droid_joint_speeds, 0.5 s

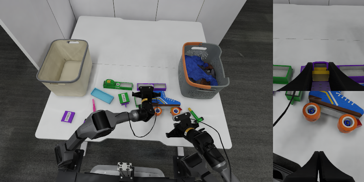R joints 29 38 -28 -8 51 10, 169 -237 190, 53 22 -82, 38 -93 0, 0. L joints -61 133 -95 -93 -58 60, 416 -80 157, 94 3 -34, 4 -100 1, 21. Camera -98 -29 973, 51 1 -86, 5 -100 2

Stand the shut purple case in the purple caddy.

[0.00, 0.00, 0.00, 0.00, 0.00, 0.00, 1.00, 0.16, 0.35, -0.23, 0.44, -0.06, -0.28, 0.90]
